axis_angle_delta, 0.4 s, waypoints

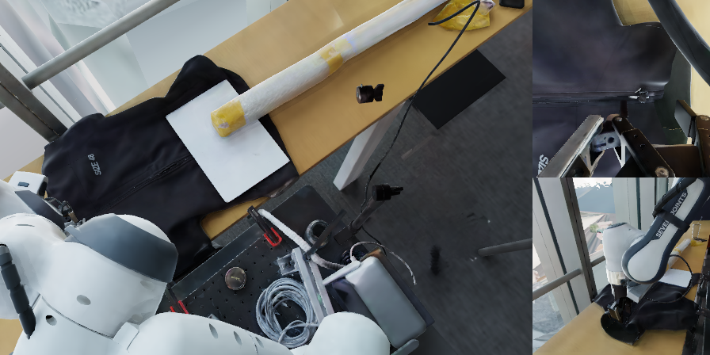R 586 285 65, 0 1 -100, -1 100 1, 54. Camera 142 6 1091, 25 -18 -95, -58 -81 0

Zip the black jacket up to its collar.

position: -3.0 -1.8 8.6; rotation: -0.30 0.95 -0.06 0.4; gripper: 7.0
